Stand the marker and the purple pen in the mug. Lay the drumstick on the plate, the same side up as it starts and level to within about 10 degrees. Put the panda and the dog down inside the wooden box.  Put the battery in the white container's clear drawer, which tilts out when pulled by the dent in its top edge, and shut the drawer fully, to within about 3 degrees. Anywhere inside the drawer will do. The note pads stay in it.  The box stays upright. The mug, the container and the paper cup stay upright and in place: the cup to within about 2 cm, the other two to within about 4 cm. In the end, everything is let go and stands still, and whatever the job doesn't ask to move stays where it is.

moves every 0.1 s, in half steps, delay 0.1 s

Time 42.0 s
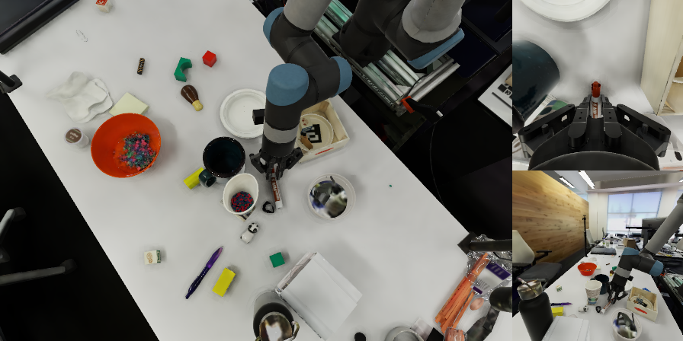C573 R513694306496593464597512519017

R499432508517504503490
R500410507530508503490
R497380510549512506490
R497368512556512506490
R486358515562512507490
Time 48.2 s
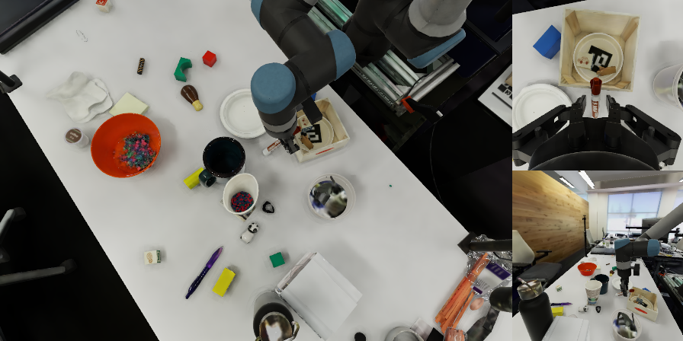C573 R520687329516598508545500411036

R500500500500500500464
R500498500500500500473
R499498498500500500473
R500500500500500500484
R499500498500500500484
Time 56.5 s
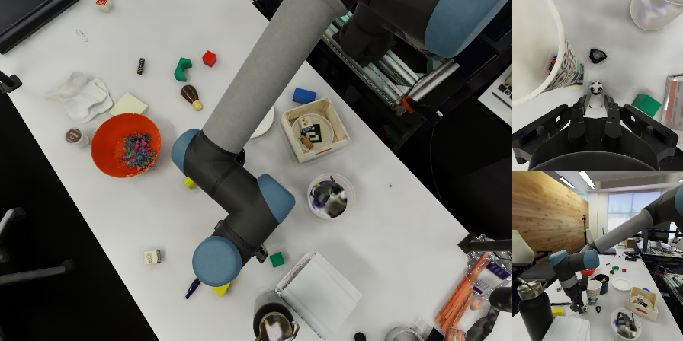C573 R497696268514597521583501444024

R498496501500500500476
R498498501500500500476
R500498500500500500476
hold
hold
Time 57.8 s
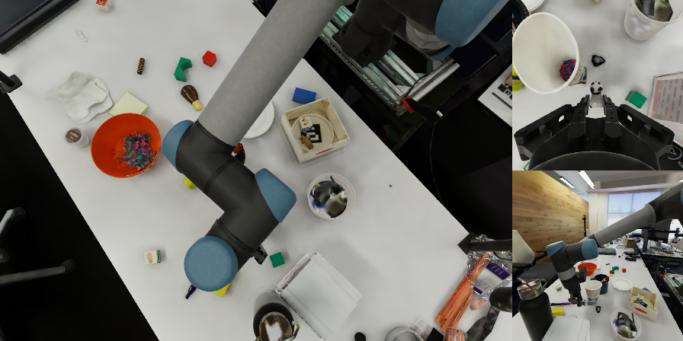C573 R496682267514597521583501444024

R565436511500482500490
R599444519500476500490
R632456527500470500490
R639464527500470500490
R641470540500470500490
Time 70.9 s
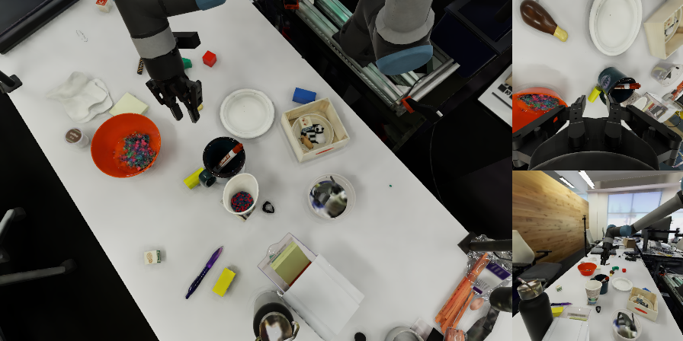C573 R457665339517587453591468474039

R415516627495488521500
R415516627495488521500
R414516626495488521500
R414516626493490520500
R412516627494490522500
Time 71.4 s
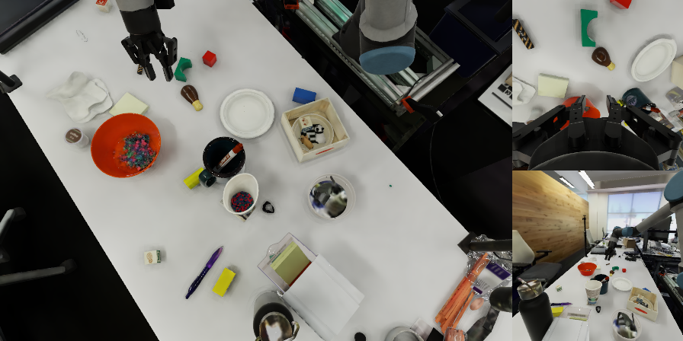C573 R438669368507587451597482484039

R414522626495490521500
R412526624495488521500
R425534607496490518500
R433540591495490516500
R459540555497494510500
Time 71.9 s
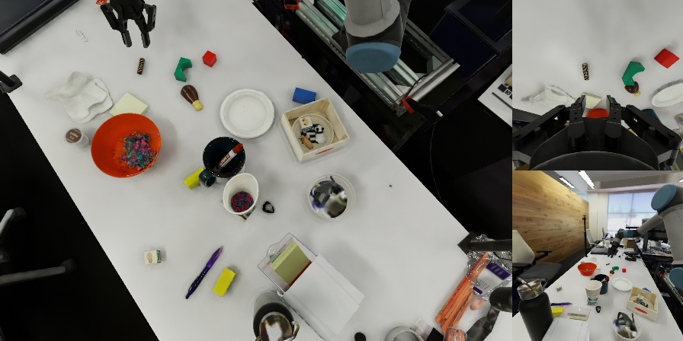C573 R420676394498585448600497492039

R472538530498496507500
R492522509
R495510504
hold
hold
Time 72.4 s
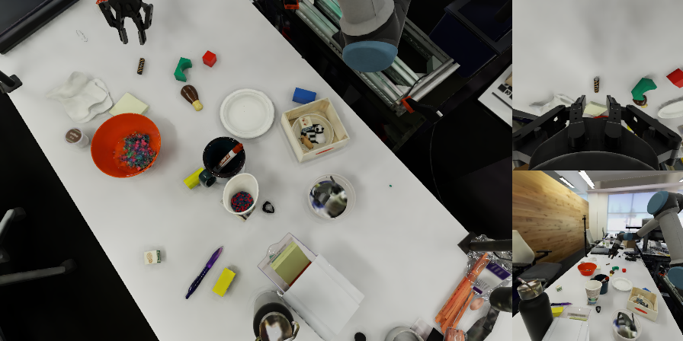C573 R417680398496585447600500494039

hold
R500520493
R501542487500504500500
R500566480
R499576476
R499564478
R501546484
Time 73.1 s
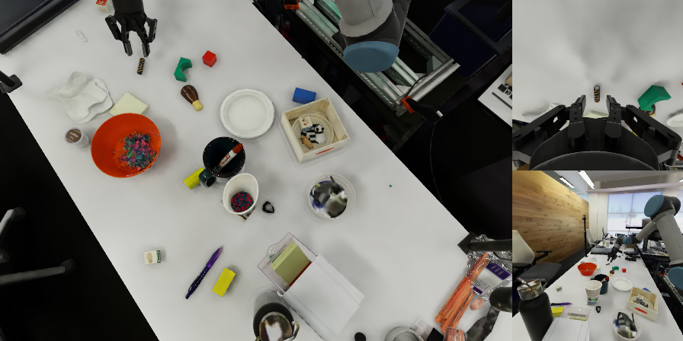C573 R416693395495585447600501492039

R501520492
R502510493
R502502496500500500485
R502500496500500500485
R500500497500500500463
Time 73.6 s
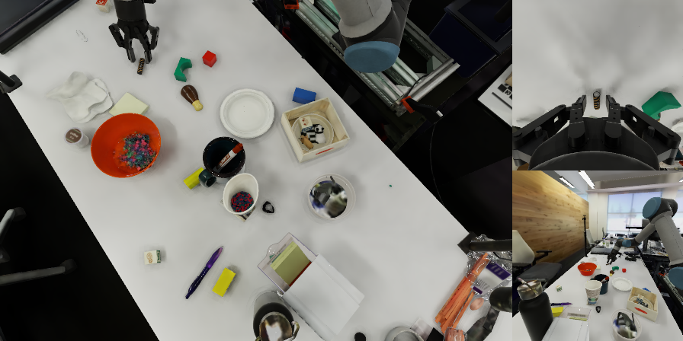C573 R416696395495585447600501492025

R502498499500500500476
R502498499500500500478
R502496499500500500487
R500498500500500500487
R500496500500500500487
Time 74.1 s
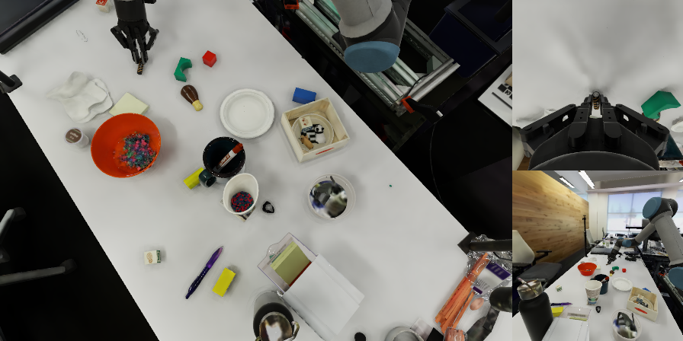C573 R417695394495585447600500492014

hold
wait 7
R499482506
R501464512
R511438505501494502490
R520426493503490500490
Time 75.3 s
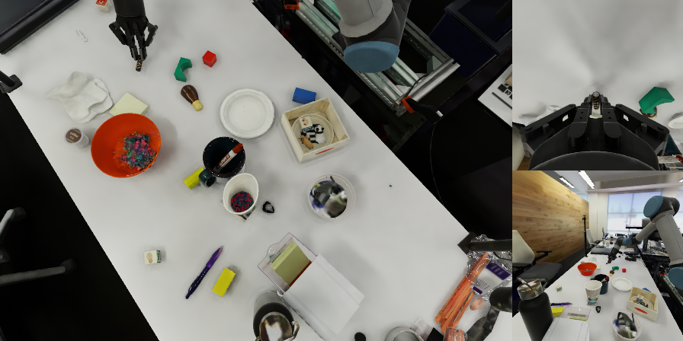C573 R417690395496585447600500493013

R544424452504484502490
R565432420507482502490
R582444388508480504490
R586452380507478502490
R588464373507478502490
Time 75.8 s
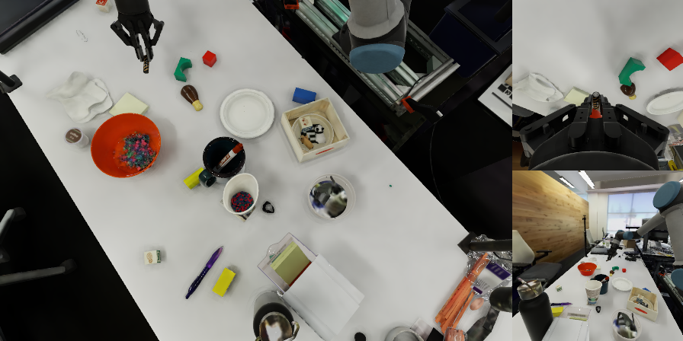C573 R432675377501587451600502507013

R588468373507478502490
R588472370507478502490
R588470370507478502490
R588472370507478502490
R588472373507478502490
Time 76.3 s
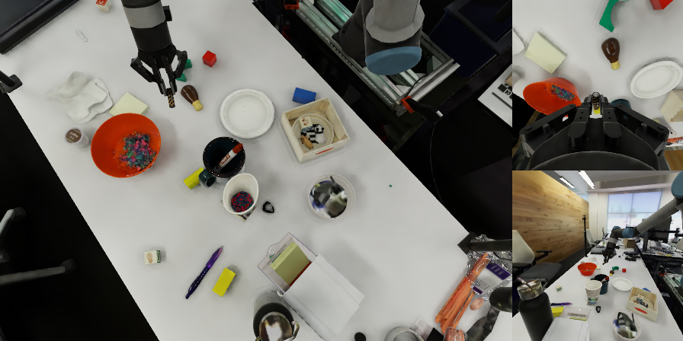C573 R452667347508590456597503525013

R588472373507478502490
R588470373507478502490
R588472370507478502490
R588472370507478502490
R587472372507478502490
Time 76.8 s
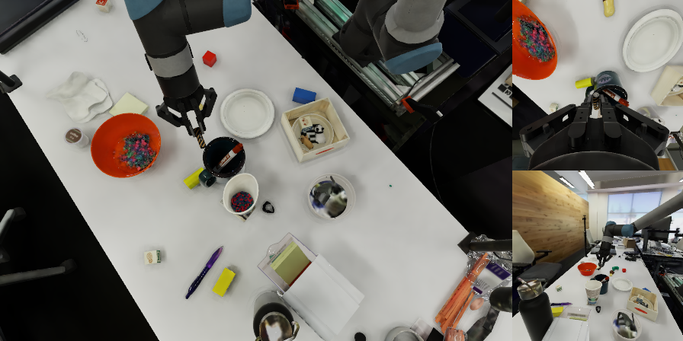C573 R472661317514592463591503542013

R587470372507478502490
R587470372507478502490
R587472372507478502490
R587476372507478502490
R587478372507478502490
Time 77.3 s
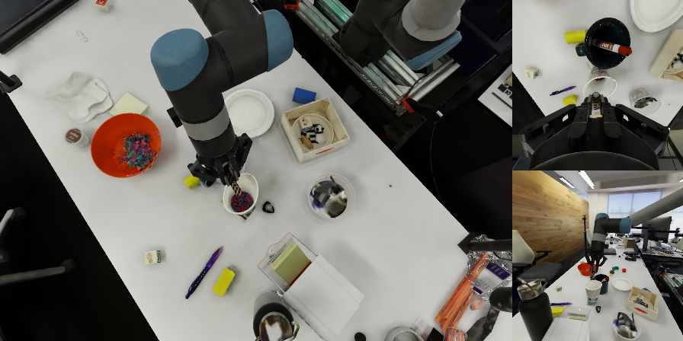C573 R493653288517594470582503557013

R588490370508478504490
R588500370508480504490
R579526388507482502490
R567542406506482501490
R542552442504486499490
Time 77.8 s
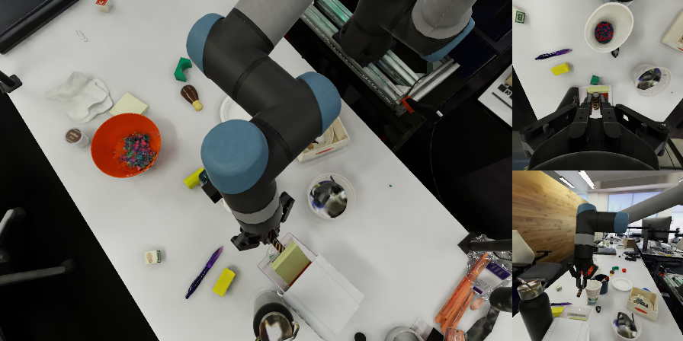C573 R511654261519596478572502570013

R526546464504492499490
R509530488
R504516495
R499506498
R499506498
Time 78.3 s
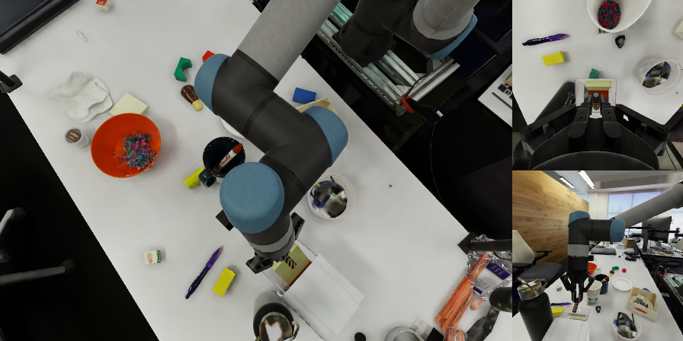C573 R515660257520596480569500572013

R499506498
hold
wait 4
R506512495
R513522488
R525548477
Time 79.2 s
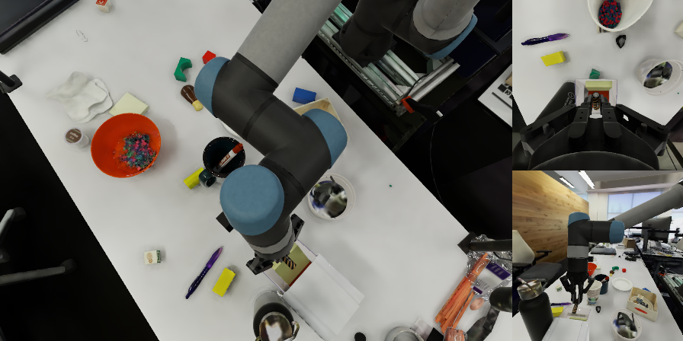C573 R516662256520596480569500572013

R532566469
R535574470
R533568474
R524550482
R518538487
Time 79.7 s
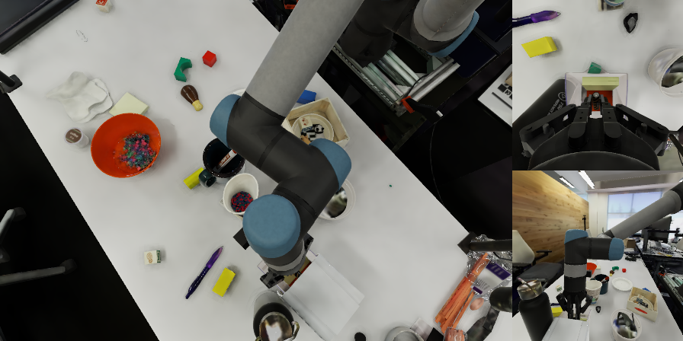C573 R522676249520596480569501572013

R509518496500500500514
R506508501500500500510
R501500504500500500510
hold
hold
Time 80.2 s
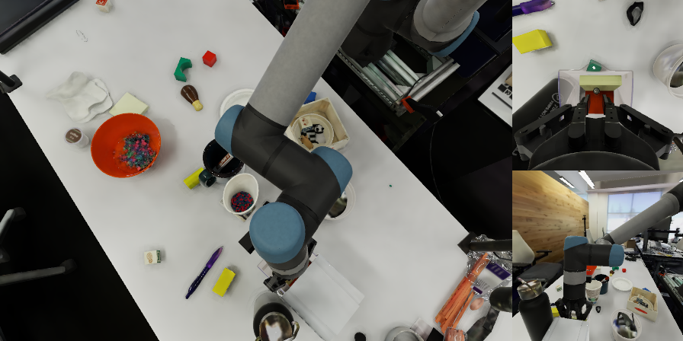C573 R523678248520596480569501572023

hold
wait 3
R493484508
R485470513
R480458520505522494513
R479456518509544486513
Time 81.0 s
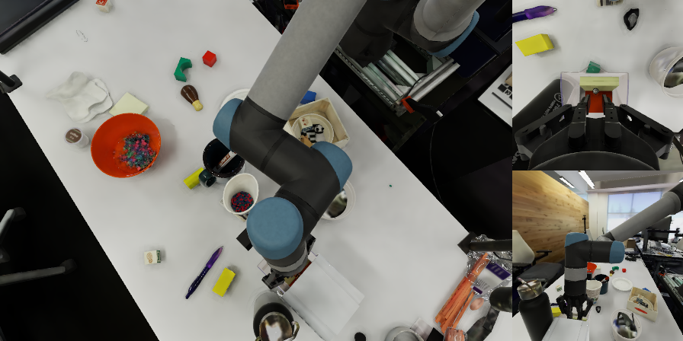C573 R521674250520596481571499570025

R477452519515574477511
R475452521518588470500
R469456525519598469500
R466460528519598469500
R462484530519598469500
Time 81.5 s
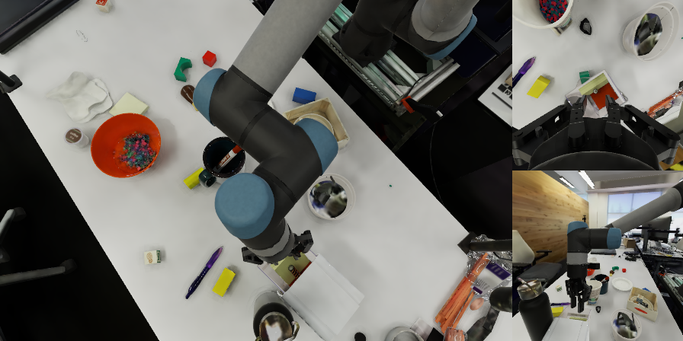C573 R516664256527594478596474508036

R462504530521598467500
R467524526518590470500
R473526520517580473500
R484524512511556482500
R490518507508540487500
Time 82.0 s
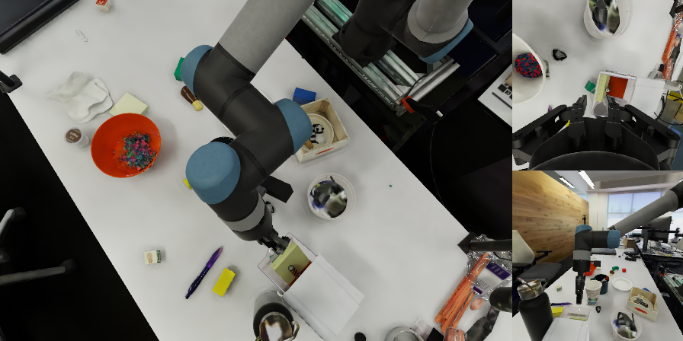C573 R509668262531591471571458444036

R497512502504518495500
R498506501502508496500
hold
hold
hold
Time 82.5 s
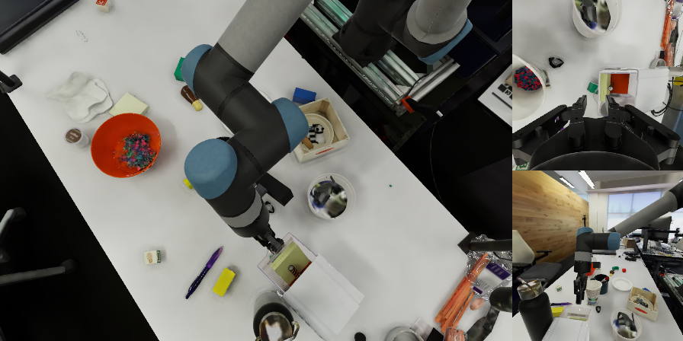C573 R508669262531590470565457438036

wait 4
R504514495
R508530491
R515540487499500498500
R520540483498500497500
R525512479491500492486
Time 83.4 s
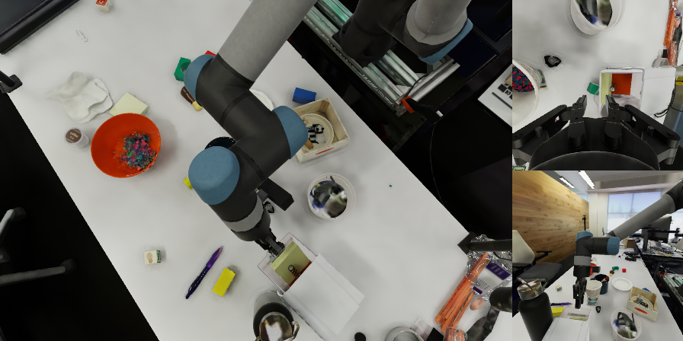C573 R510675260531590469565456438036

R528486477487500485486
R531466475481500481476
R533466474481500481488
R533470474484500485490
R531476475488500487500
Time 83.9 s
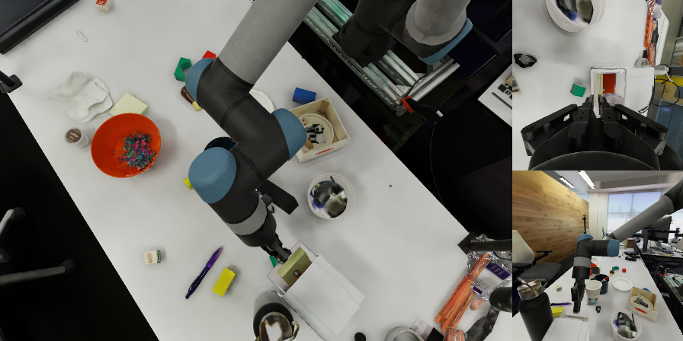C573 R516670254542580458558440445010

R525482479491500492500
R521488482496498495500
R518490487
R516492488
R511490495
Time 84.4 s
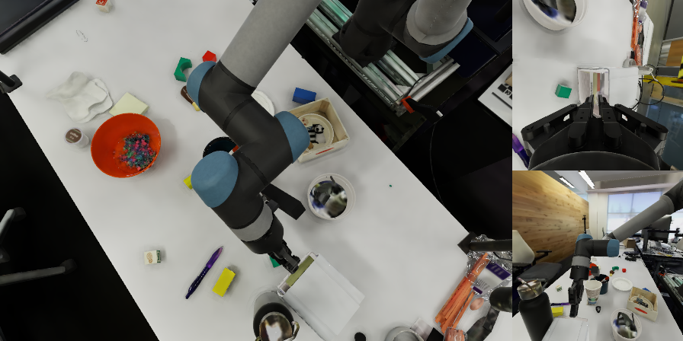C573 R521667250546577456556436447010

R505486496
R500480503
R496476505
R496480505
R498488501
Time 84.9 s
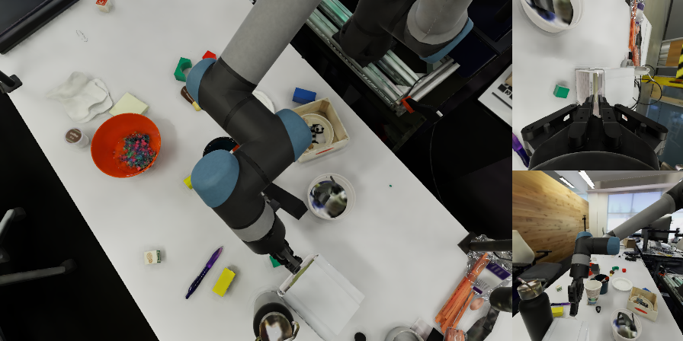C573 R521664250546577456556436447010

R500494500
R500494500
R500494500
hold
hold
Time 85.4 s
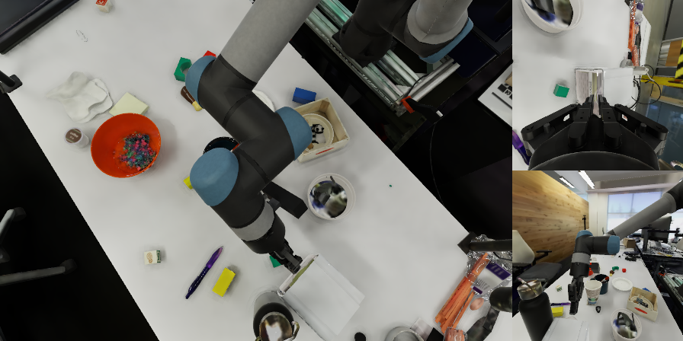C573 R521664250546577456556436447010

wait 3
R495484504
R490468507504500502500
R462464506512496509539
R436474500518494514539
R396496487525490521537
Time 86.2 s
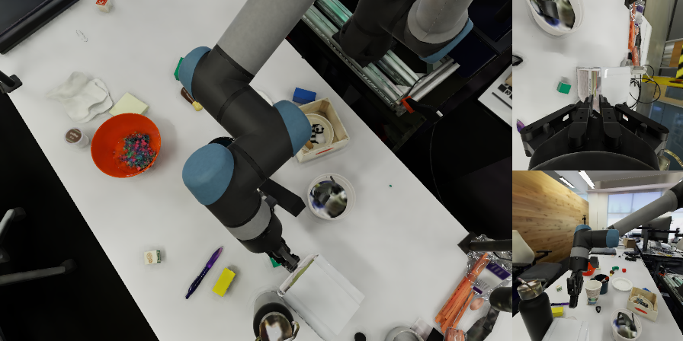C573 R515658251543582461560442445025

R375516478532488524524
R356534469537486527511
R356542467537486527500
R356550467537486527500
R359556467537484527500
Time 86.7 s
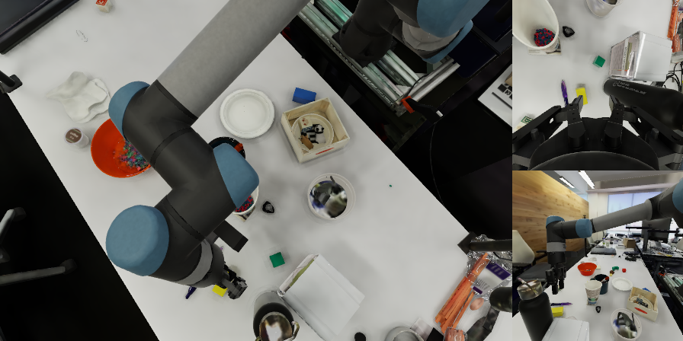C573 R483663245526596489575473440049

R380564472535486524500
R399568475531488522500
R439562485523492515500
R467554492515494511500
R493534498508498504500
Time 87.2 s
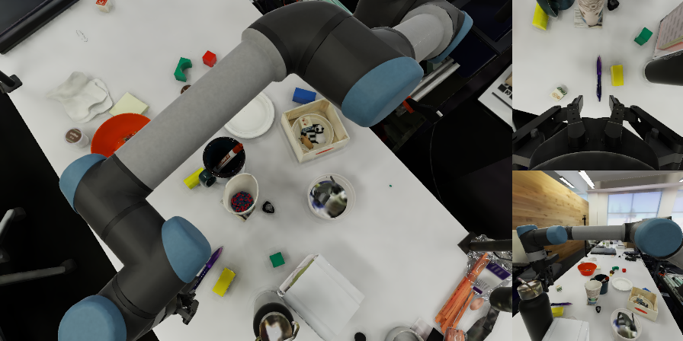C573 R462674240510599512583499444049

R499520498
R503510498
R503512500
R503512500
R503510500
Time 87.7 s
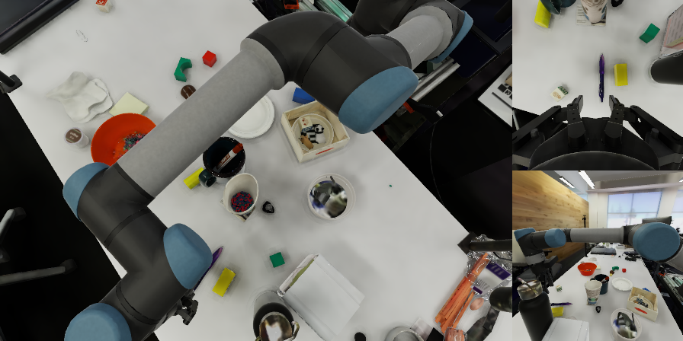C573 R461676240509599514583500444049

R502506499
R502504499
hold
hold
hold
